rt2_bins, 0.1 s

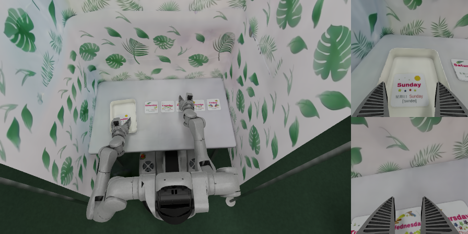R 682 -113 76, 81 0 -58, -10 -98 -14, 60. L 521 332 72, 79 11 -60, 14 -99 0, 106. Camera -145 5 1351, 47 -3 -88, -5 -100 1

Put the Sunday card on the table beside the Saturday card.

0 128 128 128 128 128 128 127 135 130 119 127 138 129 25
